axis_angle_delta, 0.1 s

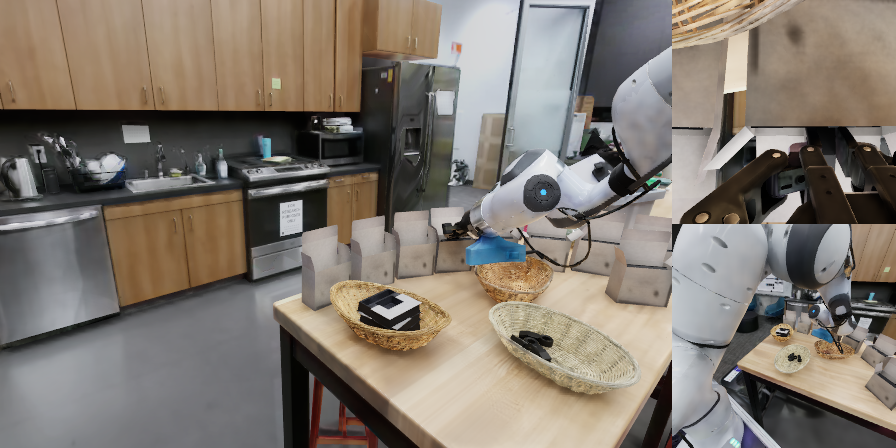R 741 -199 97, 81 -26 -53, 30 95 0, 18. Camera 77 516 423, 84 -45 -31, -47 -88 1

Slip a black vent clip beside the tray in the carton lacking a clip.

position: -0.2 0.0 0.2; rotation: -0.43 -0.65 -0.62 0.1; gripper: 0.0
